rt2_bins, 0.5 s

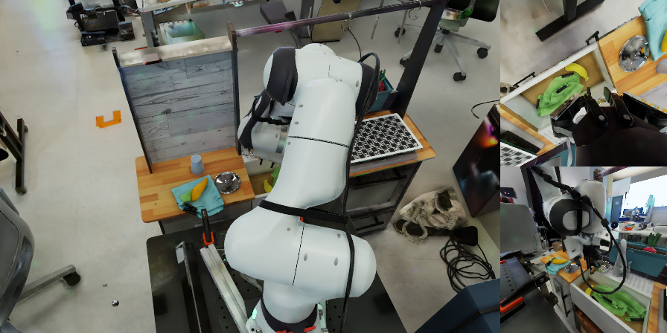R 574 -108 61, 12 13 -98, 42 89 17, 33. Camera -274 148 1166, 60 -14 -79, -22 -98 0

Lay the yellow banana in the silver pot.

0 116 127 113 118 135 199 141
